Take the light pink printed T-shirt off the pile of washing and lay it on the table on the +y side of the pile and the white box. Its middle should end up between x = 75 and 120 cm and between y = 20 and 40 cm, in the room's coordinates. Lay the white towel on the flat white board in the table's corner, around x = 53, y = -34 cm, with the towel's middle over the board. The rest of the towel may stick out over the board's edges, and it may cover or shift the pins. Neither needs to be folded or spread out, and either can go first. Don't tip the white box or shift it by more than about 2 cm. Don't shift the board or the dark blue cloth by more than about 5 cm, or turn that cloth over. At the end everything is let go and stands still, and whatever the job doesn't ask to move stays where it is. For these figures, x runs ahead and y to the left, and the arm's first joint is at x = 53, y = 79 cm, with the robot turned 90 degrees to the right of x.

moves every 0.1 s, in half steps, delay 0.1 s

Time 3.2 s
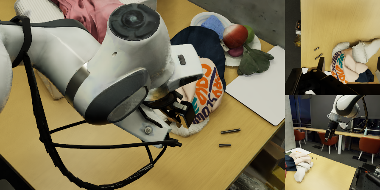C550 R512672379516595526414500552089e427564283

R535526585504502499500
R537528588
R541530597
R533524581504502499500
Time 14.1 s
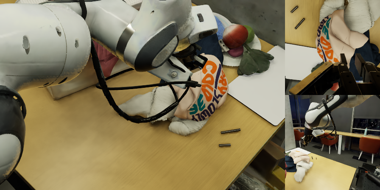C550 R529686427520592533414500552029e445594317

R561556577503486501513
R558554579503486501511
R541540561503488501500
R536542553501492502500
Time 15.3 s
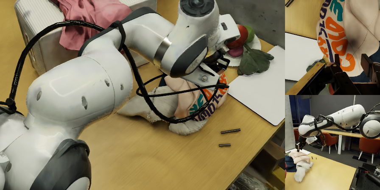C550 R544703442519592535411501546042e457632326

R488518508
R486520507
R486520507
R484516506499496503460
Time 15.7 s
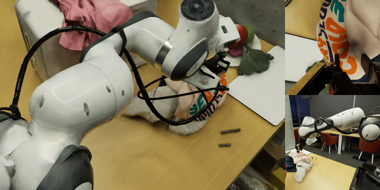C550 R545705443519591536411501546042e458636326

R484512506498496504460e497514502
R484510506498496504461e497510502
R485510503497496502471e497508502
R485512503497496502480e497506502
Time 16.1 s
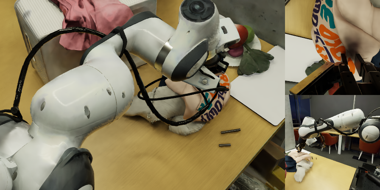C550 R545706443519591536411500546011e458637326

R484512501497496502489
R485510503497498502492
R487506502498498501492
R489506502498498501492
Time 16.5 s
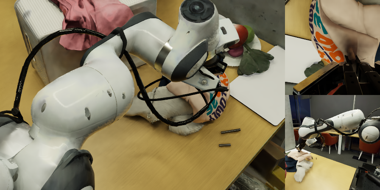C550 R544706443518592536411500546009e458638326

R493506500e497498502
R494504499
R497504499
R499504498
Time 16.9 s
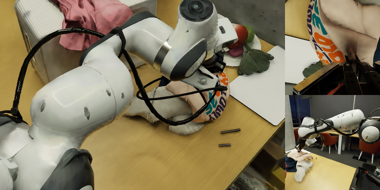C550 R543706444518592536411500545009e457638327

R499504498
R499504498
R499504498
R499504498
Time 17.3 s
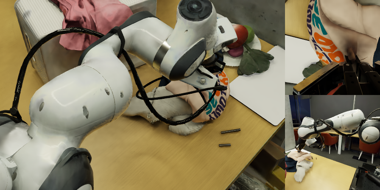C550 R543707444518592536411500545009e457638327

R499504498
R499504498
R499504498
R499504498
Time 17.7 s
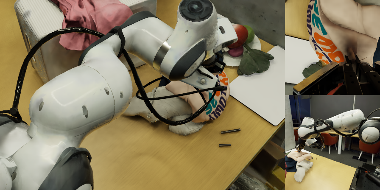C550 R543707444518592536411500545009e457637327

R499504498
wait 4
R497480495
R496458493
R492432491
R492406488
R491380487
R488360486
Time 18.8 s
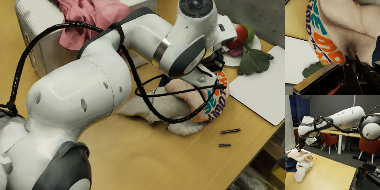C550 R542702443517592535411500545009e456631326

R483348478
R477346472
R470346467
R467348465
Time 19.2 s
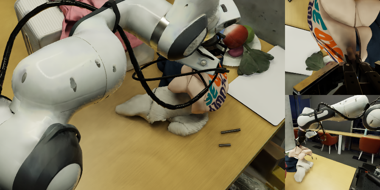C550 R541687442518592535411500545009e455619325

R468362466
R472378468
R479410476
R486438483
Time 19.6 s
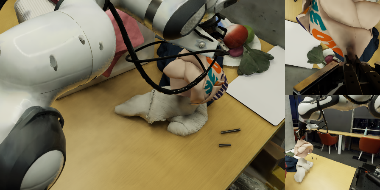C550 R537672438517592535411499545008e452607322

R492456491
R495466496
R499464498
R500458500
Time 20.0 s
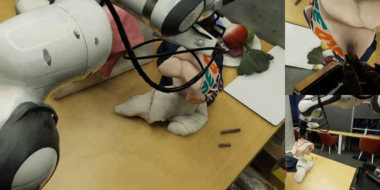C550 R536671436516593534411499545008e450603320

R501458502
R501468502
R500484500
hold
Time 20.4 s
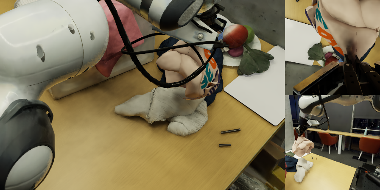C550 R536665436517592536411499545008e450601320

R503508501
R505510504
R506506506
R506502506
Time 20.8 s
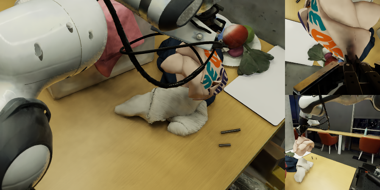C550 R535666436517592535411499545008e449600319

R506500506
R505500504
R505502504
R505502504
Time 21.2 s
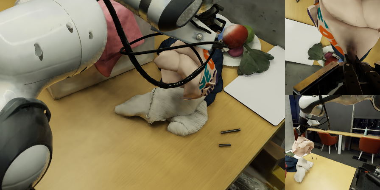C550 R536665436517592536411499545008e449600319

R505502504
R505502504
R503500505
R503498505
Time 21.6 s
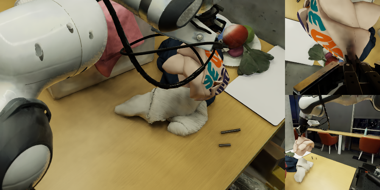C550 R536666436518592535411500545008e449600319

R502498503
hold
hold
hold
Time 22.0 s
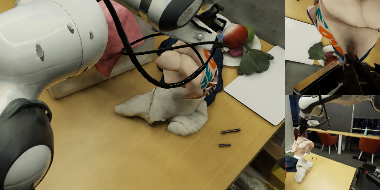C550 R536666437518592536411500545008e450601320

hold
hold
hold
hold
